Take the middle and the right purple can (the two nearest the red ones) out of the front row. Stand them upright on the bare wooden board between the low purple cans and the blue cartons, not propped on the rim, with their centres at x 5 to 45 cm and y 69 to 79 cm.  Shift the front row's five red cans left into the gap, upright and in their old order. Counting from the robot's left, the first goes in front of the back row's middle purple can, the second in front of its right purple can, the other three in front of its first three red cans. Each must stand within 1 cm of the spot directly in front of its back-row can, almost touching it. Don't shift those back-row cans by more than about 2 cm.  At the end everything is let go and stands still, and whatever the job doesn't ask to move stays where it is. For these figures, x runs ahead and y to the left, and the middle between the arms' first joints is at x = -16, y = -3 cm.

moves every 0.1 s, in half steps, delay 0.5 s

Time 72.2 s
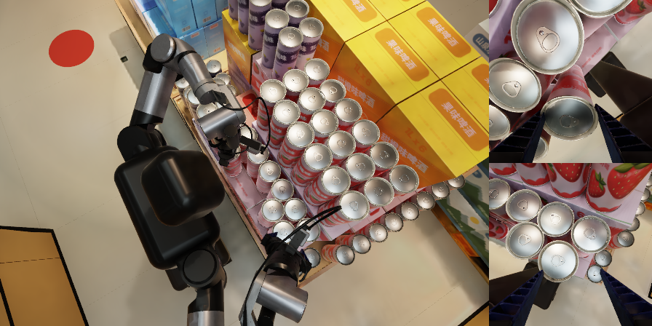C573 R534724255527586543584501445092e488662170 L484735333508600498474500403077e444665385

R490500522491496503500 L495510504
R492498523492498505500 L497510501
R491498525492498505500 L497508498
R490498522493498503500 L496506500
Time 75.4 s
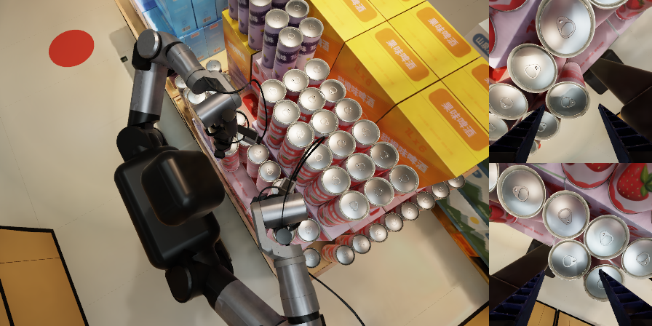C573 R522725278510598517587500451088e524650206 L482728337507600497474499404090e437661386

hold
hold
hold
hold
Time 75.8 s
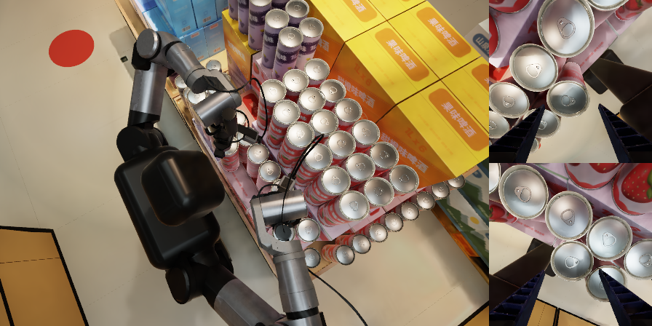C573 R522725279509598516587500451088e523649208 L482726337507600497474499404090e437661386

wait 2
R500502500
R500504500
R501506498497500501500
R501508498
R503508499
R502508501e492490502
R500508500e492488502
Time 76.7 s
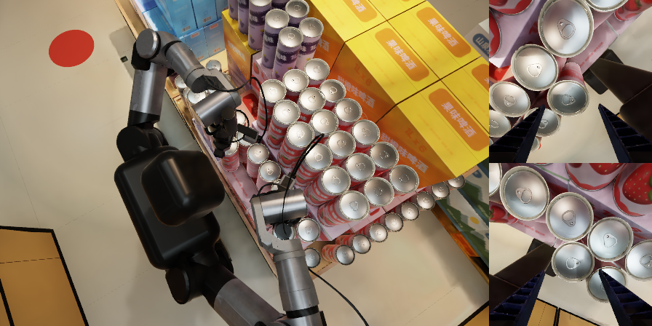C573 R521725279509598516587500451088e523648208 L482726337507600498474500404090e437661386

R501506498
R499506497
R500506500
R500508500
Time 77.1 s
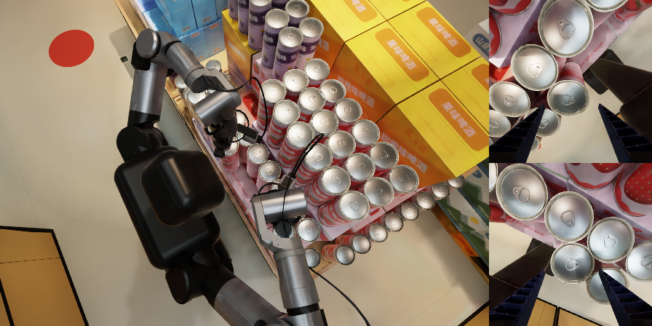C573 R522727280508599515587500451088e523648209 L482726337507600498474500404090e437661386

R501510498
R499508497
R499504497e494494501
hold
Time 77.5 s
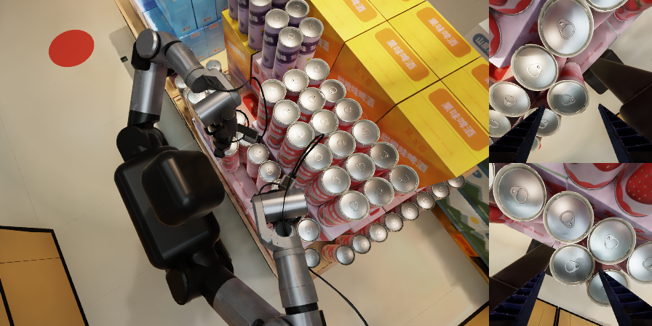C573 R522728280509598515587500451088e522647209 L482726337507600498473500404090e437661386

hold
hold
hold
hold
